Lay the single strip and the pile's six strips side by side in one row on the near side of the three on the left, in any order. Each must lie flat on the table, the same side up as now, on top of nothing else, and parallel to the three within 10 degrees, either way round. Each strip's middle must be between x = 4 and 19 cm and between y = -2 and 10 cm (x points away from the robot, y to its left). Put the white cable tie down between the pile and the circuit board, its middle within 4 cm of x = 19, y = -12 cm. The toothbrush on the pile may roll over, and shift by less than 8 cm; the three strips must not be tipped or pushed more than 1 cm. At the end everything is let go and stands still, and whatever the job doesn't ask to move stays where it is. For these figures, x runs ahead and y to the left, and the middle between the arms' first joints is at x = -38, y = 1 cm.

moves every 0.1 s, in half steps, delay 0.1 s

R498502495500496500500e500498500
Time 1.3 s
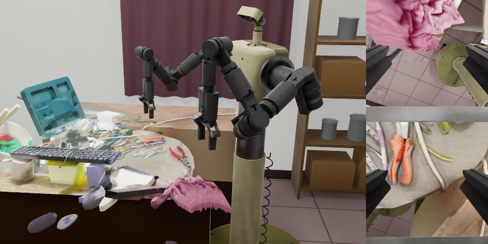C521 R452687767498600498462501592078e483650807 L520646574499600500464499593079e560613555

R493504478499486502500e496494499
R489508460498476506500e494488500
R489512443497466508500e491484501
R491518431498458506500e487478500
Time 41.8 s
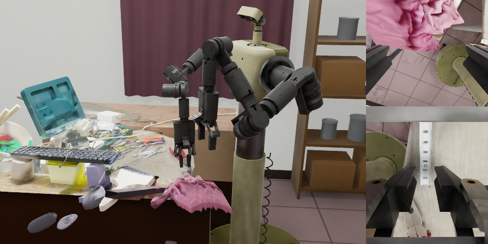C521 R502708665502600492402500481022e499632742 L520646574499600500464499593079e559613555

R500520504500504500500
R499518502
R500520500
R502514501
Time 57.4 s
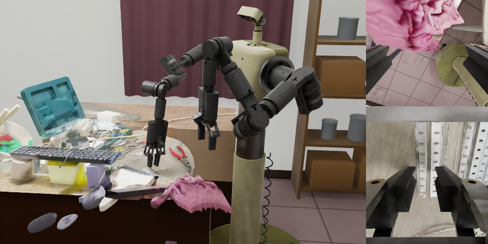C521 R465708665486598489422483440023e493621742 L520646574499600500464499593079e559613555

R494502515500516496500e491506512
R494500521498522495500e484510522
R493500530496528494500e477514532
R493502536496534492500e474518535
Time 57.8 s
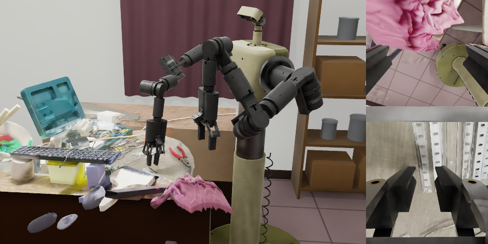C521 R464708668488599490416484449023e492622744 L520646574499600500464499593079e559613555

R491504541497538490500e475518538
R491502548497540490500e473520545
R492502557497542490500e472520552
R494504562499546491500e473522556
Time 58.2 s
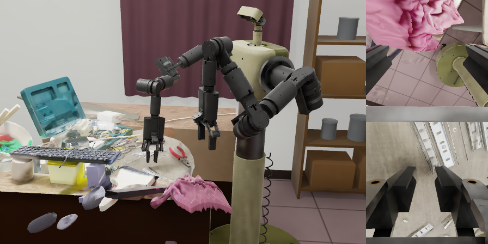C521 R462708678492599490403490480023e486626754 L520646574499600500464499593079e559613555

R497504567501546492500e476520555
R500504570501546492500e476520559
R501504573501546492500e478518560
R505504574503544492500e483516558
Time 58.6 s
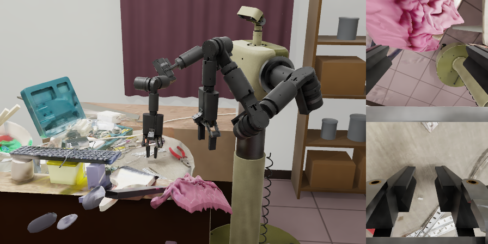C521 R462708691495600492401496516023e480631766 L520646574499600500464499593079e559613555

R507504575505542493500e486516557
R508504571505538493500e489514553
R509504567504536495500e490512552
R510502561505532498500e492510546
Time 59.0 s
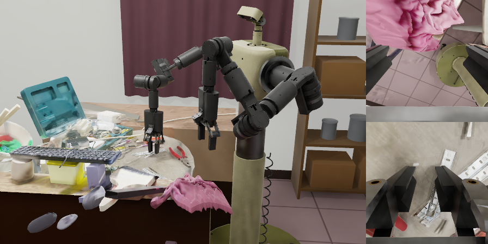C521 R463709707498600496411500546023e477634777 L520646574499600500464499593079e559613555

R510502555505526498500e494508540
R509502544503522497500e496506533
R507502534503516499500e497504526
R503502520503508499500e498502516
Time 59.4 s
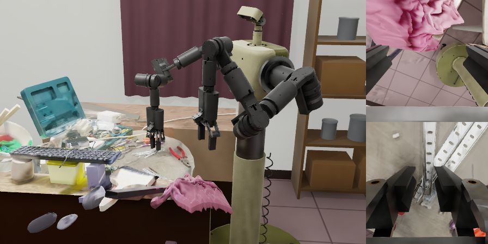C521 R465709717499600499422500562023e476635785 L520646574499600500464499593079e559613555

R504500508e500502506
R503500503
hold
hold
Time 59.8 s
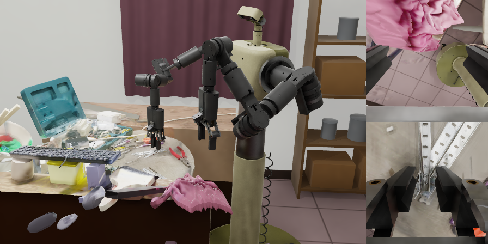C521 R465709718500600500423500564023e476636786 L520646574499600500464499593079e559613555

hold
R503508503
R505514504500502500500
R503520503
R502520501
R502512501
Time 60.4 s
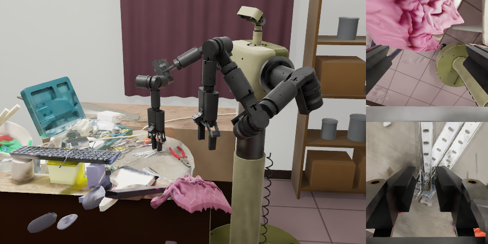C521 R466712719500600500424500565023e477637787 L520646574499600500464499593079e559613555

R500508500
R500512500
R500508500500500500487
R502502501500500500487
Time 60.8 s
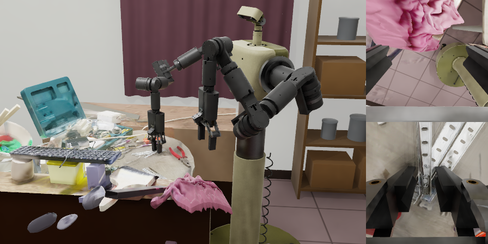C521 R466714719500600501424500565022e477638787 L520646574499600500464499593079e559613555

R502500501500500500490
R499500502500500500495
R499500502500500500495
R502502501500500500495
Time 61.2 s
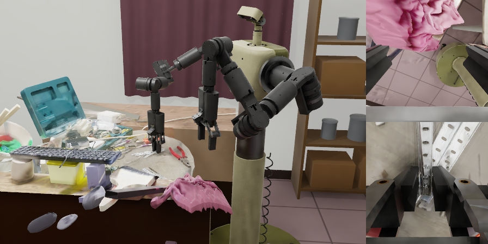C521 R466715719500600501424500565015e477638787 L520646574499600500464499593079e559613555

R500492500500500500505
R500482500
R500468500
R500456500
R498472499
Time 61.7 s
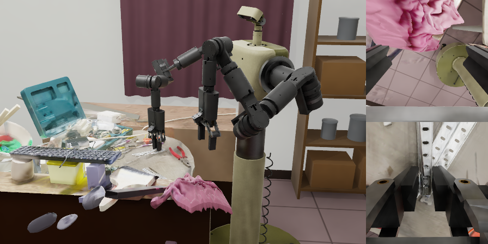C521 R466710719500600501424500565015e477637787 L520646574499600500464499593079e559613555

R498492499
hold
hold
R499500497500498500500e500500500
R499500491499492502500e502500494
